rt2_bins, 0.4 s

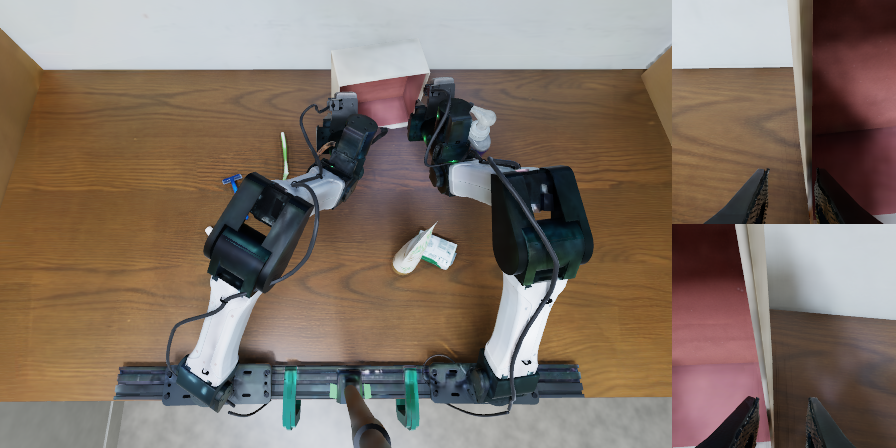R 589 -172 92, 92 9 -38, 10 -99 1, 24. L 560 30 84, 92 15 -37, 13 -99 -10, 24. Camera 62 31 792, 32 0 -95, 0 -100 0

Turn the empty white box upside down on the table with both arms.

0 127 128 132 121 181 128 188 127 126 131 120 182 126 189
